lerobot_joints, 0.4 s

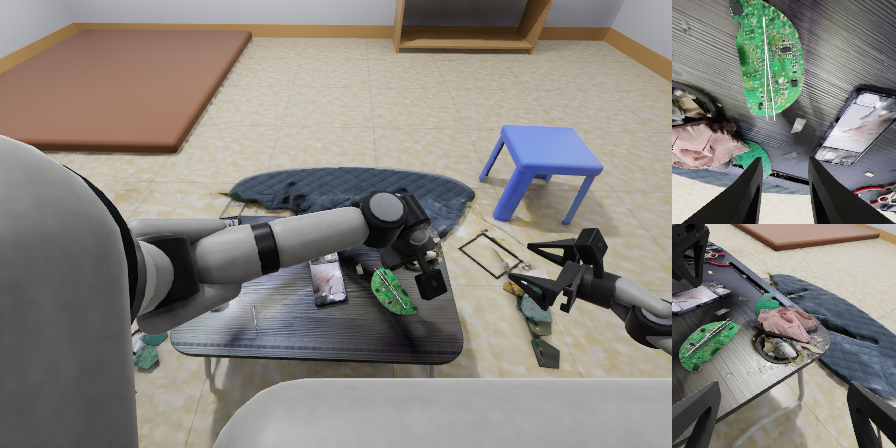R joints -2 86 -40 -101 46 -43 -23, 442 -291 164, 67 69 -28, 74 -66 15, 79. L joints -38 18 -66 -100 -66 5 -86, 474 -52 127, 24 11 -96, -44 90 -1, 28. Torso joints 200. Base. Camera 61 59 656, 70 0 -71, 0 -100 0
{"right_j1.pos": -2.0, "right_j2.pos": 86.0, "right_j3.pos": -39.6, "right_j4.pos": -100.6, "right_j5.pos": 45.9, "right_j6.pos": -42.5, "right_j7.pos": -23.3, "right_grip.pos": 88, "left_j1.pos": -37.9, "left_j2.pos": 18.1, "left_j3.pos": -66.3, "left_j4.pos": -99.7, "left_j5.pos": -65.6, "left_j6.pos": 4.6, "left_j7.pos": -86.3, "left_grip.pos": 32, "t1.pos": 200.0, "forward.pos": 0.0, "left.pos": 0.0, "turn_left.pos": 0.0}

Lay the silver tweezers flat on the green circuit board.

{"done": true}
